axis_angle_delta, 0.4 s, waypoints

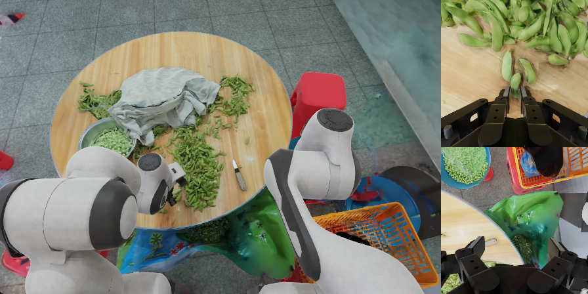R 325 -226 304, 0 1 -100, -100 0 0, 85. L 362 208 22, 1 0 -100, -78 -62 -1, 13. Camera 6 -21 1063, 50 3 -87, 4 -100 -1

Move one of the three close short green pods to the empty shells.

right position: 0.0 0.0 0.0
left position: 0.2 0.4 3.1; rotation: -0.13 0.65 -0.75 0.8
